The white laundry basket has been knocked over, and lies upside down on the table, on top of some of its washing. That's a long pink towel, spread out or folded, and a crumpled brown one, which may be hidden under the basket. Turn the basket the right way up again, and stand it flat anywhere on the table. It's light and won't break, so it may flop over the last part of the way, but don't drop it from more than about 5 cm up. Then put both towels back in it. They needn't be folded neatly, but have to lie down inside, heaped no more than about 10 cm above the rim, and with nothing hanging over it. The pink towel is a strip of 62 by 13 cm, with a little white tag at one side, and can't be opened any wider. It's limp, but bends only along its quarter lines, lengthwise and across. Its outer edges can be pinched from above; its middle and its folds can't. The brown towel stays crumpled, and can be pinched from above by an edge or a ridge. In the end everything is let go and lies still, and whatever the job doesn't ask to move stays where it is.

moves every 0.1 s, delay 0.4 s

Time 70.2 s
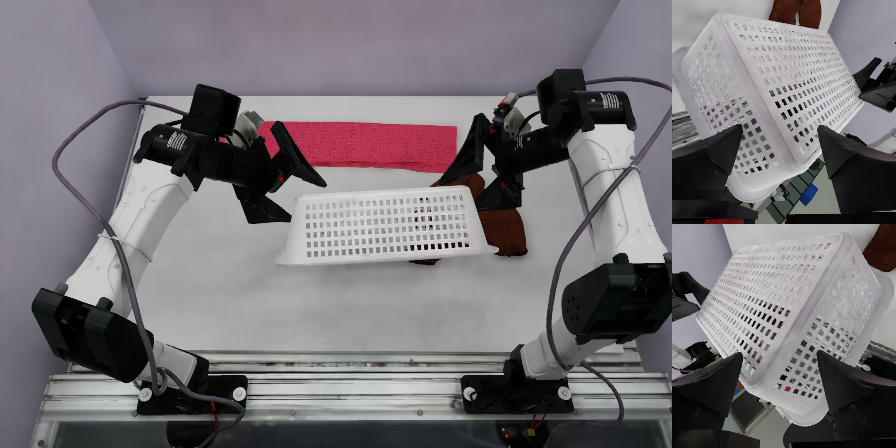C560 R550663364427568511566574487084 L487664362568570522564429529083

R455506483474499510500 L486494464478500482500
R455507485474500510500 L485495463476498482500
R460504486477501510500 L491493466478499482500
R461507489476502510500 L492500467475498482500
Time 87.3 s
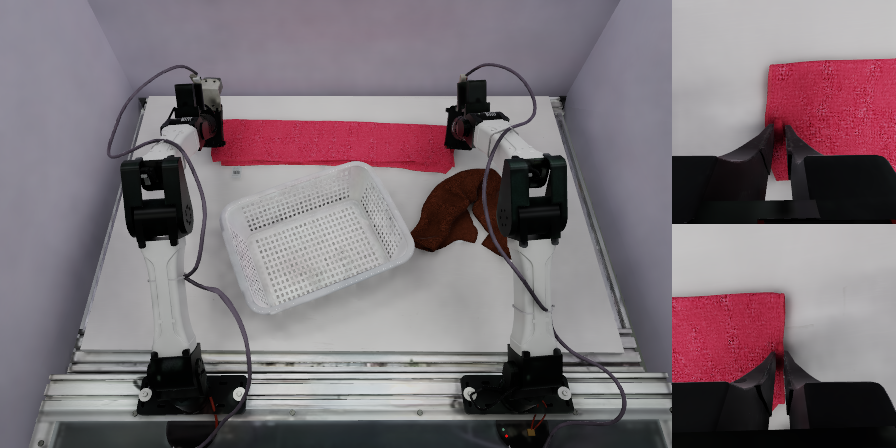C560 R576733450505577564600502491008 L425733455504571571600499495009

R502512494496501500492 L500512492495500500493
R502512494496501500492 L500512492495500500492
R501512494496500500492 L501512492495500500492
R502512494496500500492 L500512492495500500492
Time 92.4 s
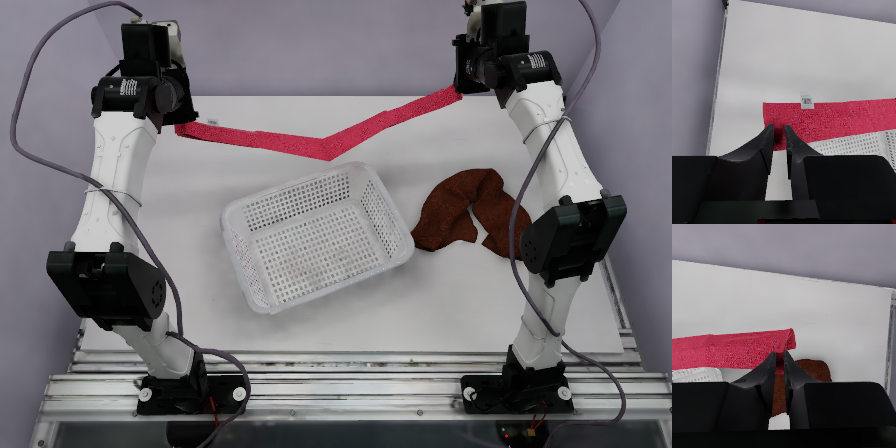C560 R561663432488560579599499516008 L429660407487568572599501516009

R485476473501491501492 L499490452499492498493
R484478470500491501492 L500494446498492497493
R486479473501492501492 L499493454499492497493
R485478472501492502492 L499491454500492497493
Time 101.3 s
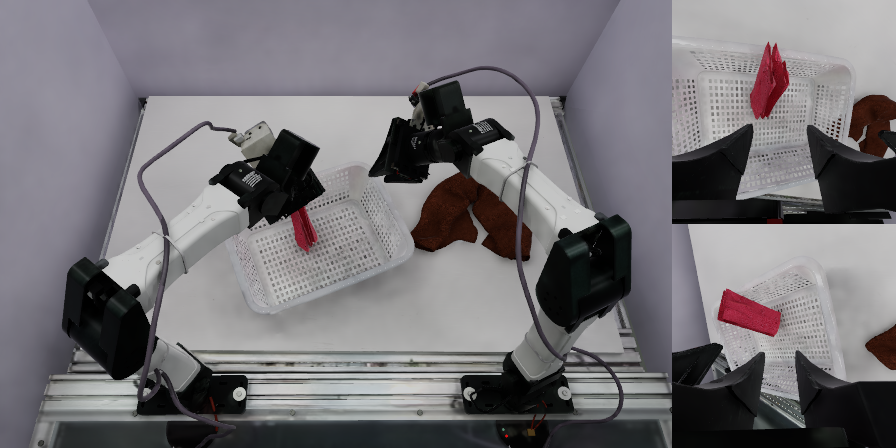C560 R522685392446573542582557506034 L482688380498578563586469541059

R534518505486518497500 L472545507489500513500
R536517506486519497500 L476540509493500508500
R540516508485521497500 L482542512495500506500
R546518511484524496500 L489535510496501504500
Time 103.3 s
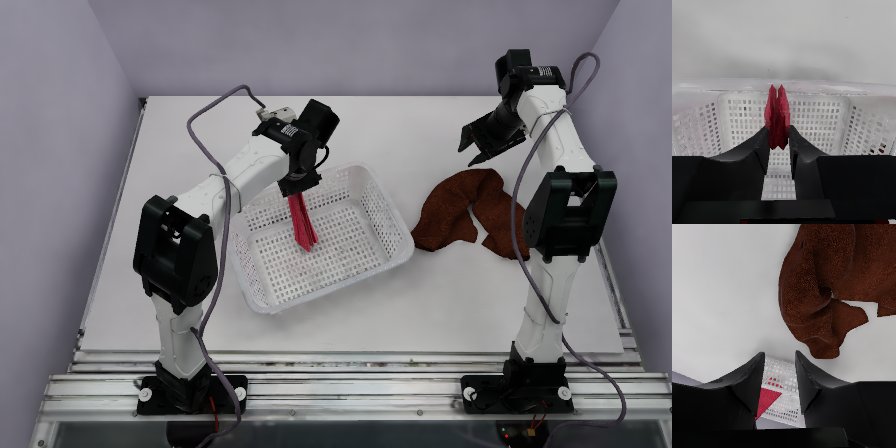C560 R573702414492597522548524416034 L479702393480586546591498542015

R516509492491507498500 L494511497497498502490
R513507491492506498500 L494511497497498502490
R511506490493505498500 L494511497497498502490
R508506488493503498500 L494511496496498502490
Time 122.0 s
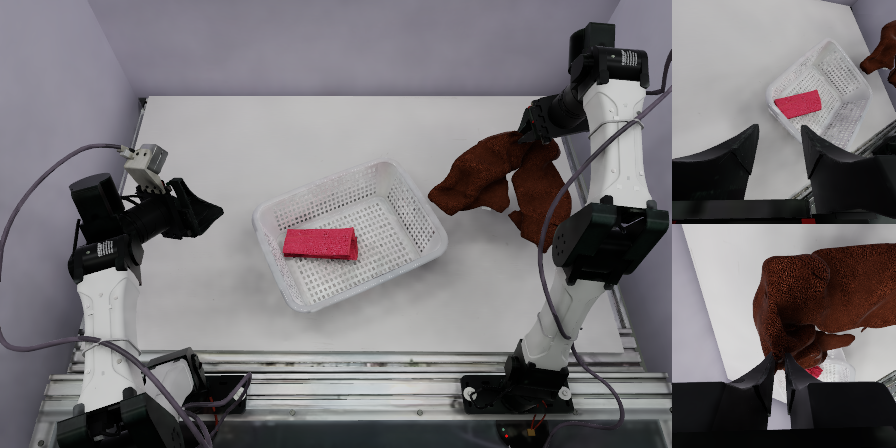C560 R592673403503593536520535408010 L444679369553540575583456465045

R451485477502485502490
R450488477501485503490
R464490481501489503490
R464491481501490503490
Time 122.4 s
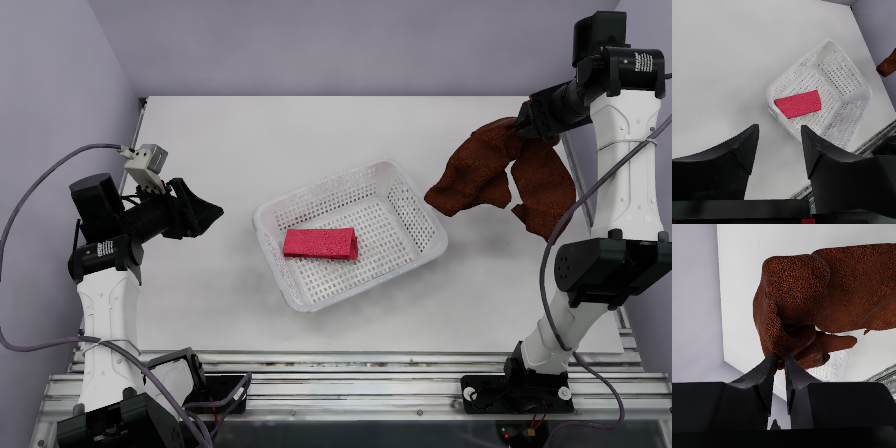C560 R582659396500588547532545416010 L444679369553540575583456465045

R462492481501491503490
R453493480501489504490
R462493482500491503490
R465494484501493504490
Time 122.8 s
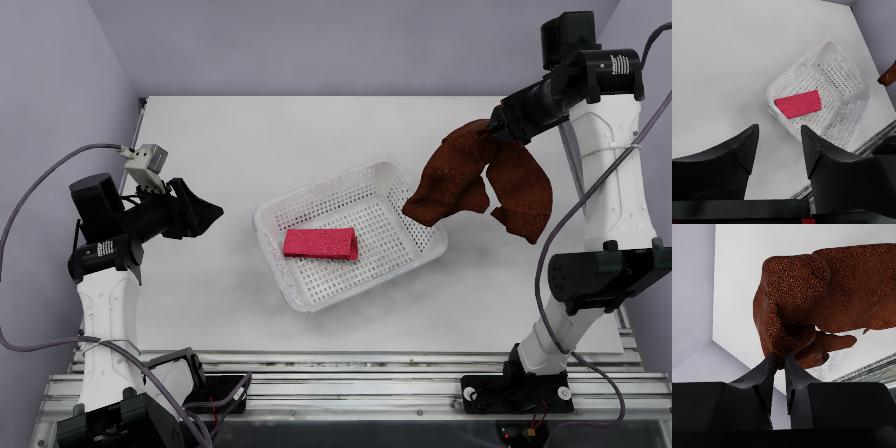C560 R569657392492588547543546422010 L444679369553540575583456465045

R465494486501494504490
R457493486502492504490
R464493488502493504490
R465493491503494504490
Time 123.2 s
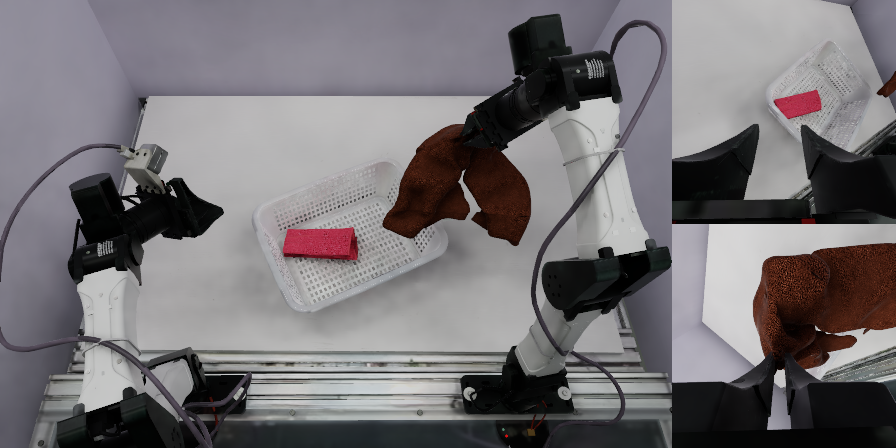C560 R557656389486588546551546427010 L444679369553540575583456465045

R465494495504495505490
R456494496504493505490
R463495497504494505490
R463498501504495505490
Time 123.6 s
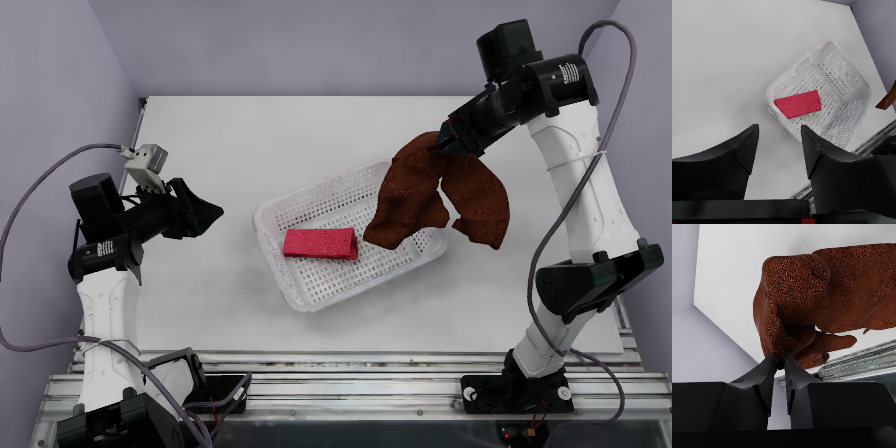C560 R546656385481588544556546432010 L444679369553540575583456465045

R463500506504496505490
R454502507504495505490
R461503505503495504490
R461505507503496504490
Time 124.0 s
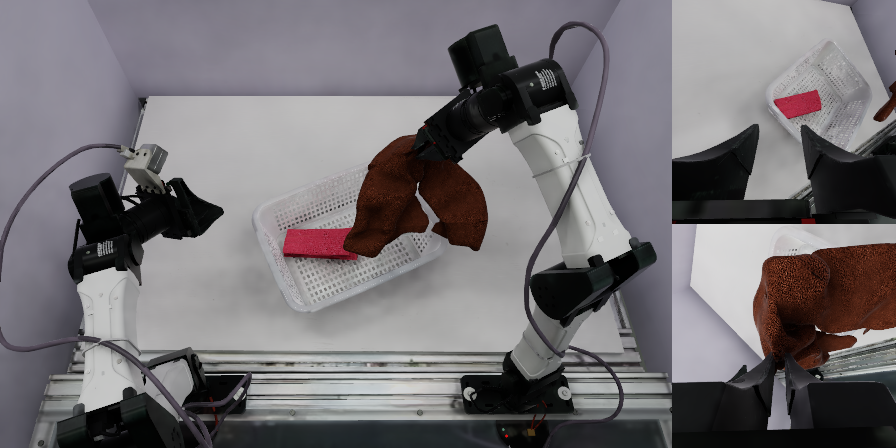C560 R535655382475586544560549437010 L444679369553540575583456465045

R463504510504496505490
R457506511504495505490
R457518512501495502490
R462526514499496500490
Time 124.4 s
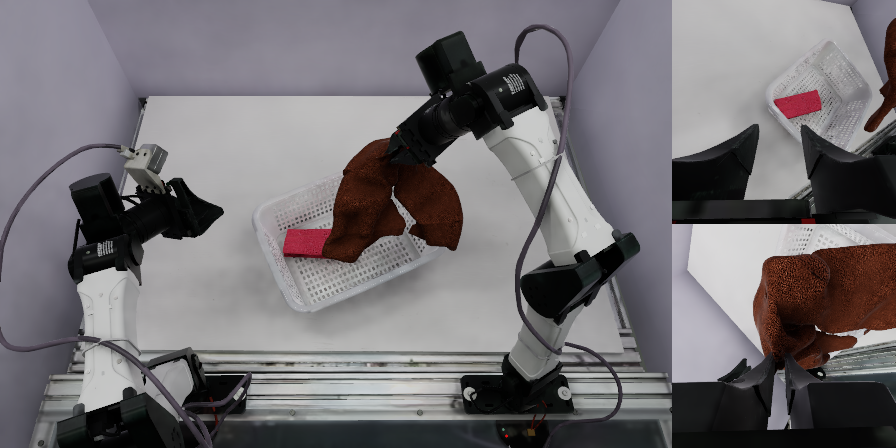C560 R524658381470586542563551441010 L444679369553540575583456465045

R469530515498497498490
R480532516496499497490
R487534515495500496490
R493536514494500495490
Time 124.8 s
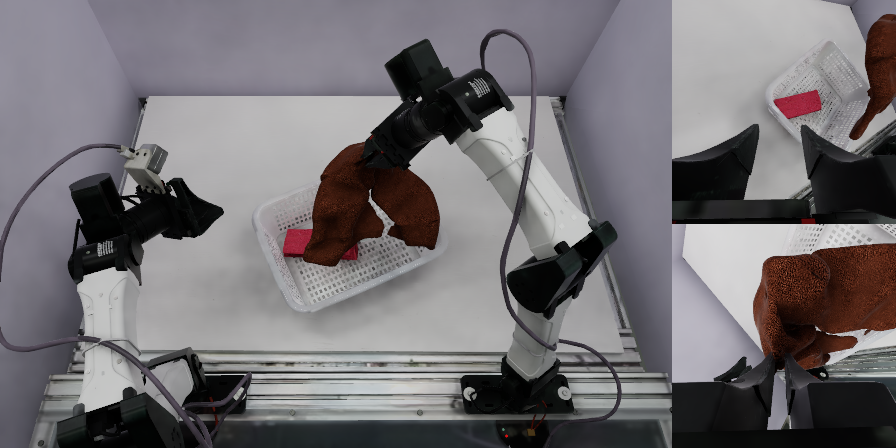C560 R514663383468586540566551444010 L444679369553540575583456465045

R496524510497500496490
R497526510497500496490
R497528510497500496490
R497535512495500495490
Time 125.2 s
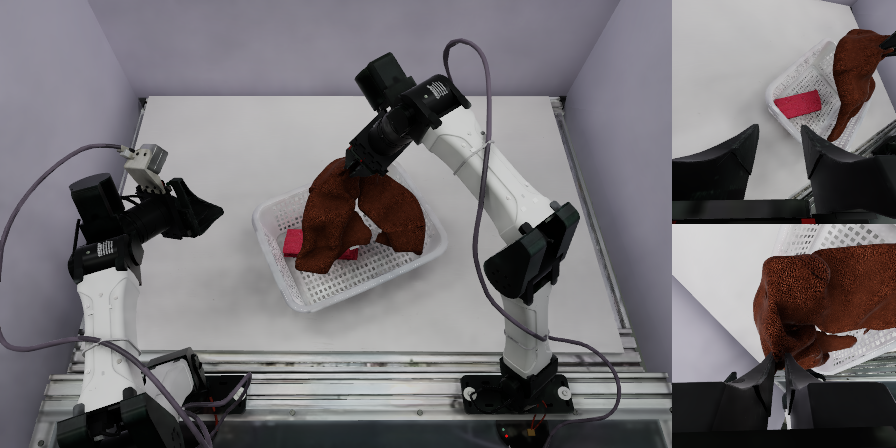C560 R508675386472590533570542442010 L444679369553540575583456465045

R497530510496500496490
R497532509496500496490
R498527507498499497490
R498525507498499497490
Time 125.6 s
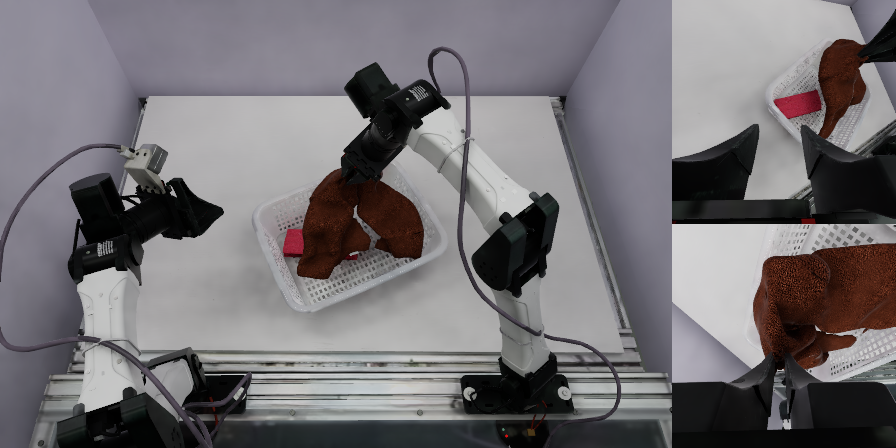C560 R507685388477593528572535440010 L444679369553540575583456465045

R498529506497499497490
R499526503497499497490
R500522503497499497490
R500518503
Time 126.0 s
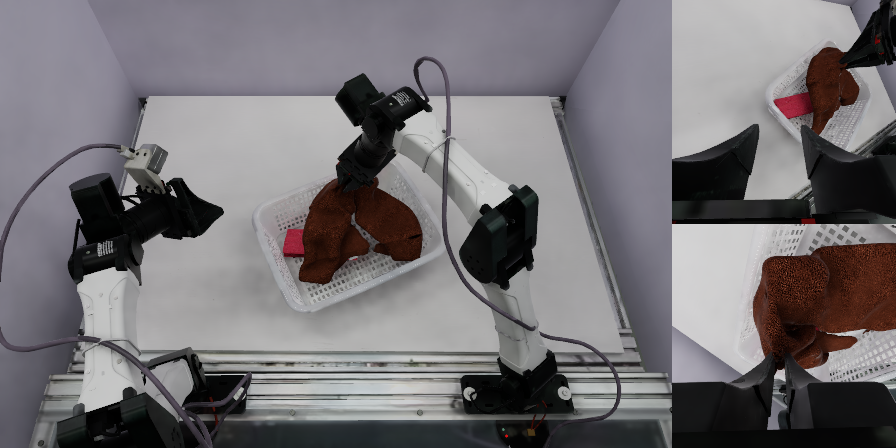C560 R506694391481595524573530438010 L444679369553540575583456465045

R499518504
R499517504499499498490
R499517504
R499518504
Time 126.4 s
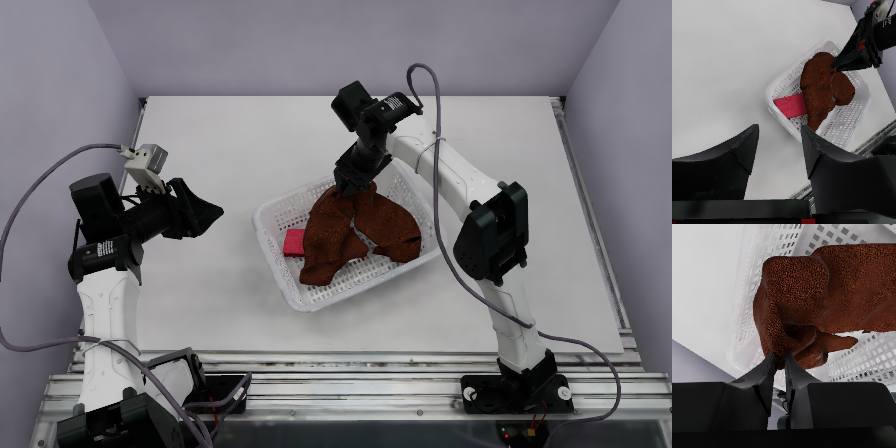C560 R505700391483596520573526437010 L444679369553540575583456465045

R499516505499499498490
R499513504
R500511503500499498536
R500507503501499499536
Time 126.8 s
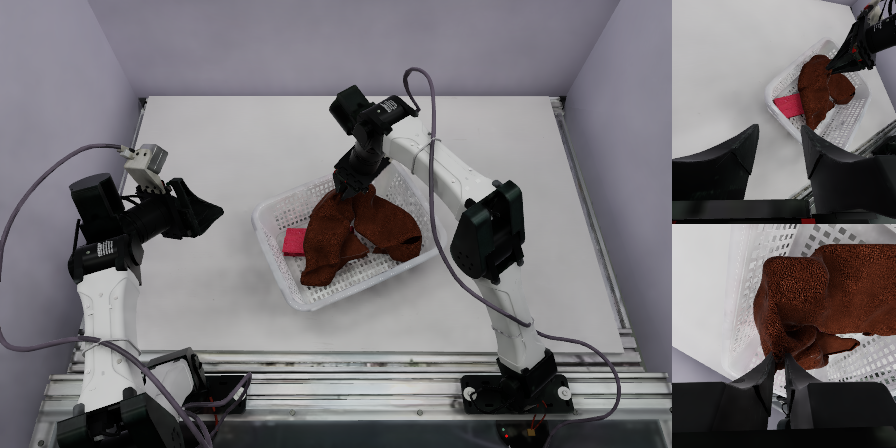C560 R505704392485597519574524437010 L444679369553540575583456465045

R500502504502499500532
R501502503
R502502501
R502503500
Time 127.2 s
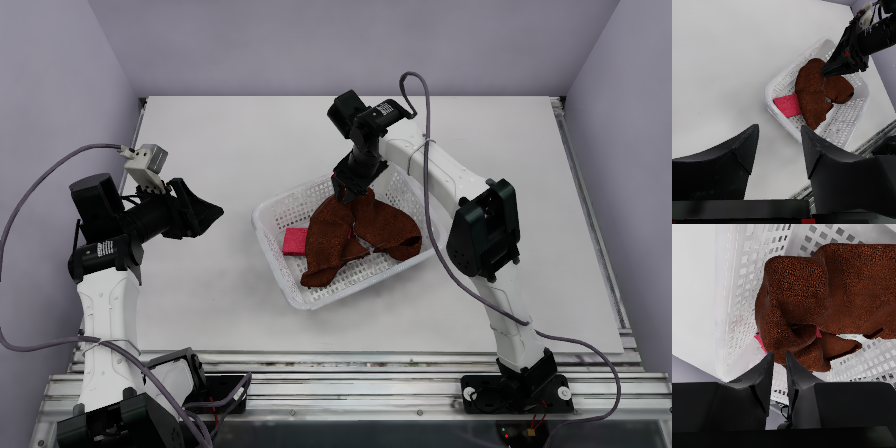C560 R505707392486597517574522436028 L444679369553540575583456465045

R502503499
R502503498
R502502498
R502500498
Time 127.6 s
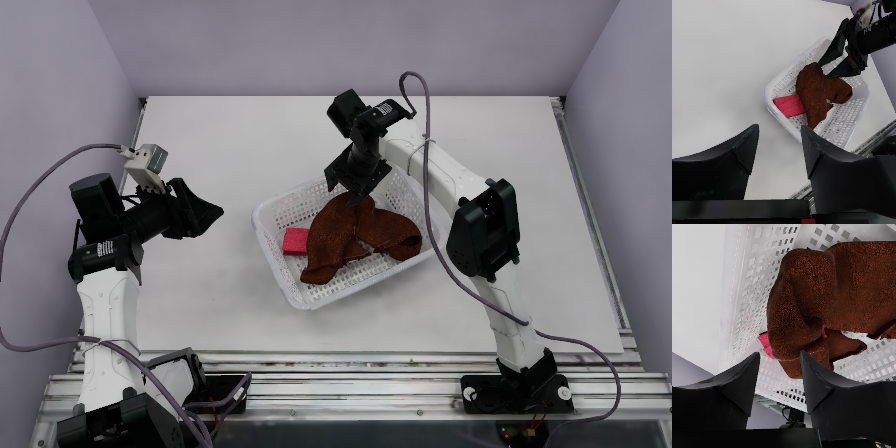C560 R504707393485597519574524437045 L444679369553540575583456465045

R501498500
hold
R500498500
R500498500
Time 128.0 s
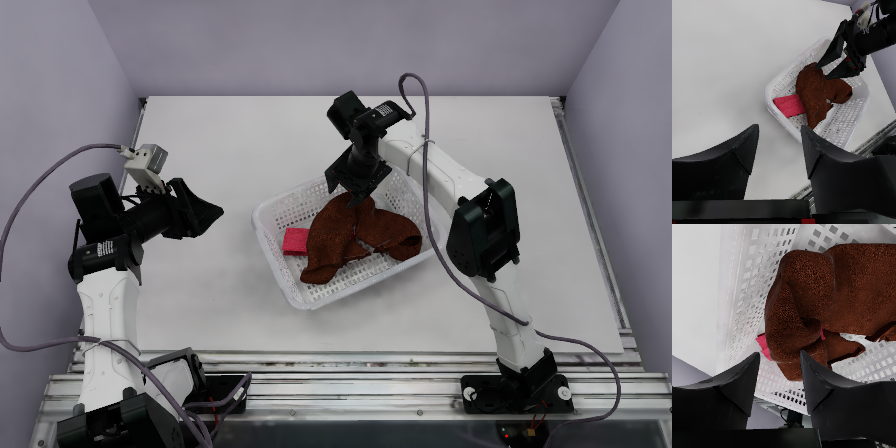C560 R504708393486597518575523437045 L444679369553540575583456465045

R500498500
R500498500
R500498500
R500498500
R500498500
R500498500
R500498500
R500498500
R500498500
R500498500
hold
hold
R500498500
R500498500
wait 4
R501484499503500502500
R503469498505500504500
R508449495508501507500
R513435493510500508500
R529437486507500506500
R542446482504500503500
R548468479498499499500
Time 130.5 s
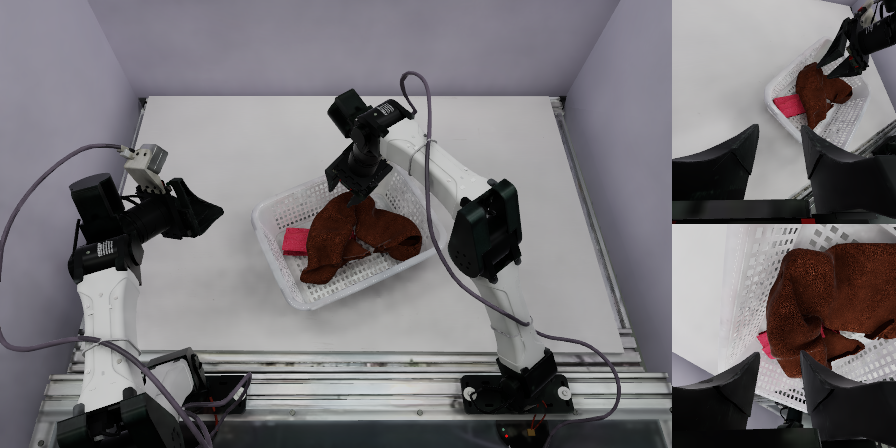C560 R504704393484597521574525438045 L444679369553540575583456465045

R546484478494498497500
R537495479492497497500
R527502480492496497500
R521502482493496498500
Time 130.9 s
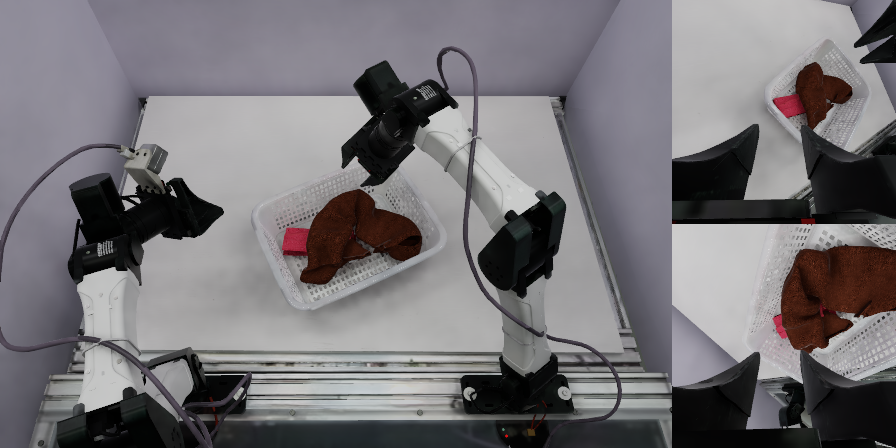C560 R511684391478592532571538441045 L444679369553540575583456465045

R517500484494496499500
R514498487495497500500
R512499488495497500500
R509501490495497500500
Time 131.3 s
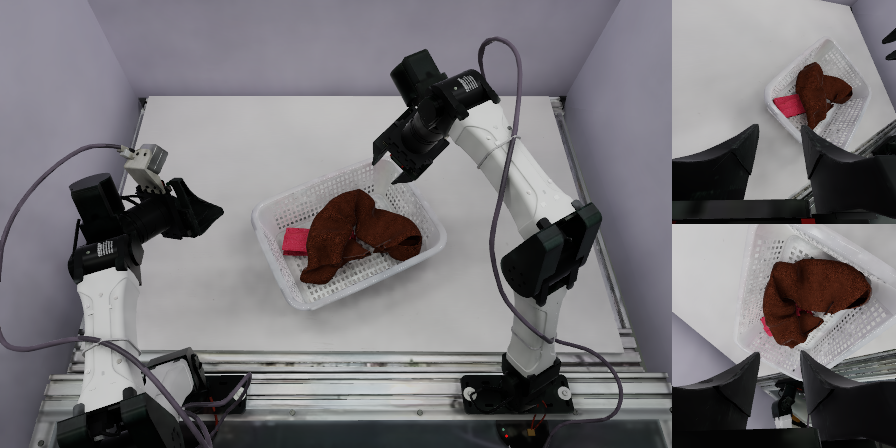C560 R526677387481593530571534438045 L444679369553540575583456465045

R507502491496497500500
R507501492496497500500
R507500492497498501500
R507499492497498501500
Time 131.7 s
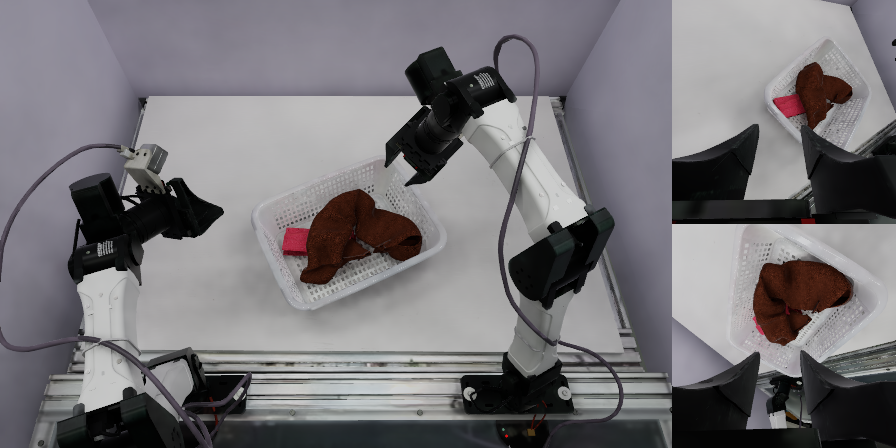C560 R531675385483594528572532438045 L444679369553540575583456465045

R504500493497498501500
R501502494497498501500
R499504496497497501500
R498504497497498502500
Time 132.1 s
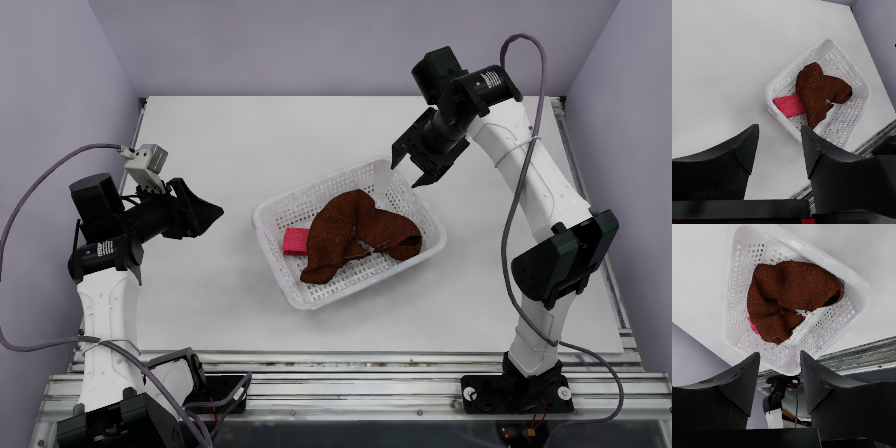C560 R534675384484595527573530438045 L444679369553540575583456465045

R498504497497498502500
R497504497497498502500
R498504498497498501500
R498504498
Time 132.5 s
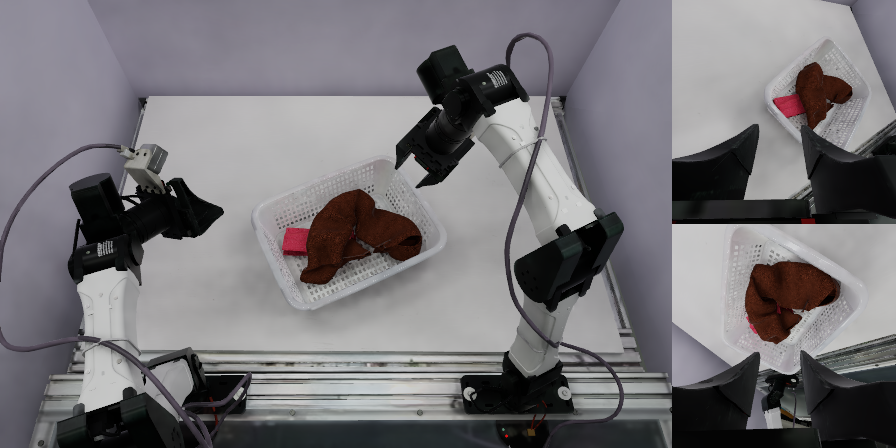C560 R535674383484595527573530438045 L444679369553540575583456465045

R499504499
R499504501
R499504502
R500504502
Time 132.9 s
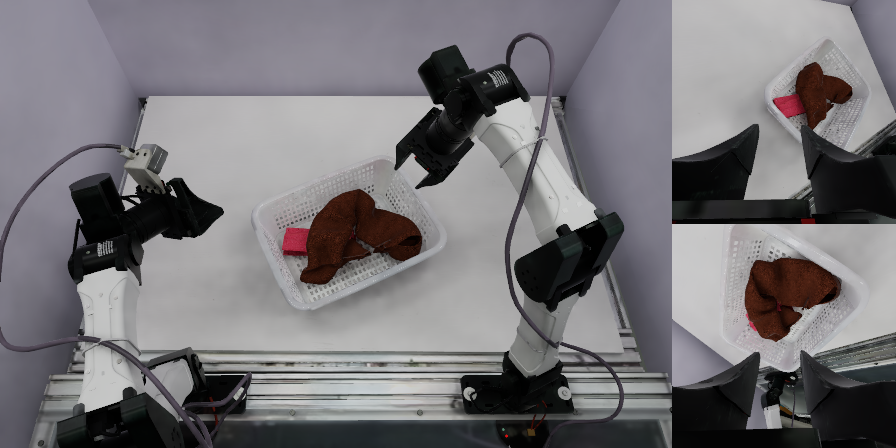C560 R535674382482595526573530439045 L444679369553540575583456465045

R500504502
R500504502
R500504502
R500503502
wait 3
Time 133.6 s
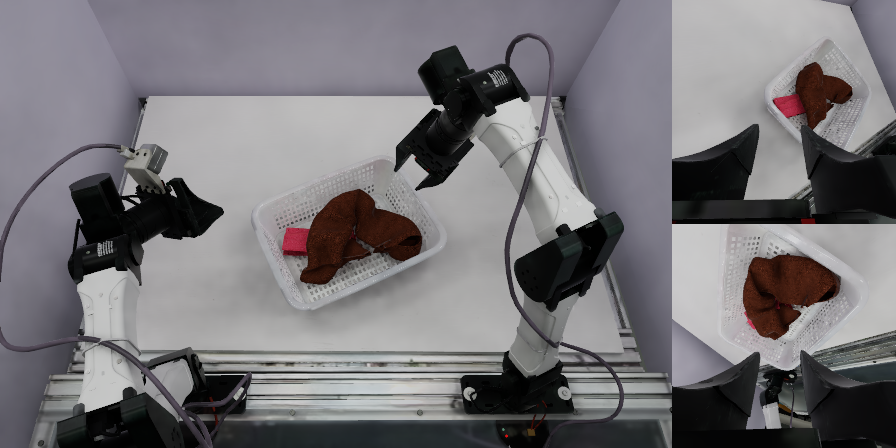C560 R535674382482595524574529439045 L444679369553540575583456465045

hold
hold
hold
hold
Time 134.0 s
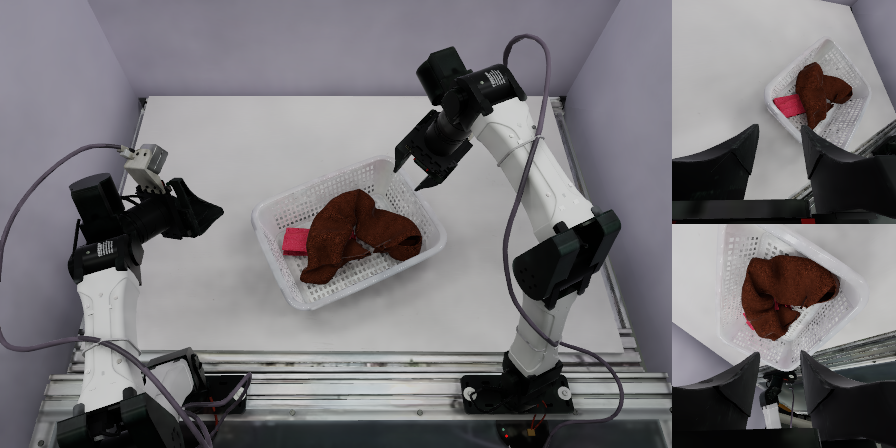C560 R535675382482596523574528439045 L444679369553540575583456465045

hold
hold
hold
hold
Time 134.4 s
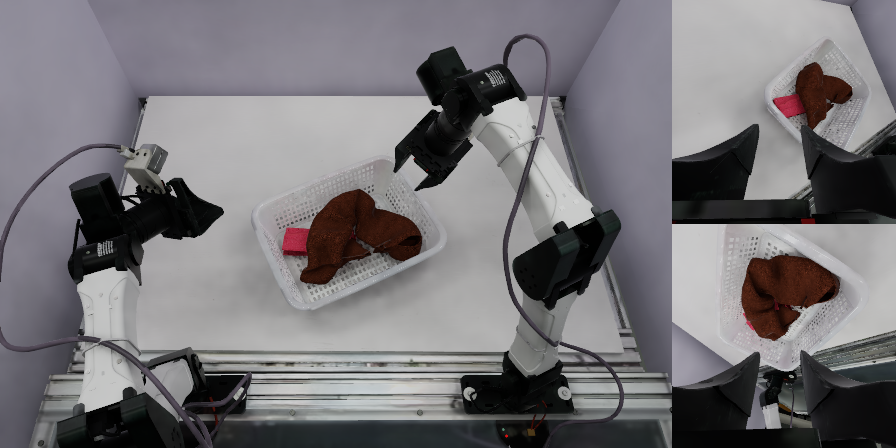C560 R535675382482596523574528439045 L444679369553540575583456465045

hold
hold
hold
hold
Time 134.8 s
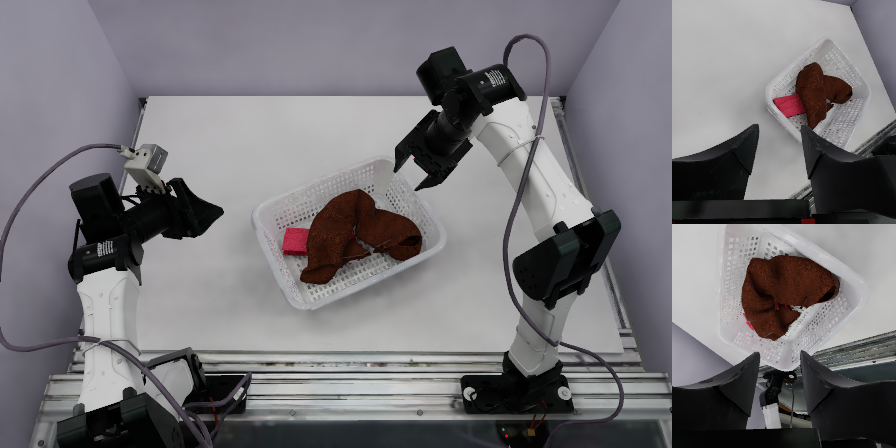C560 R535675382482596523574528439045 L444679369553540575583456465045

done
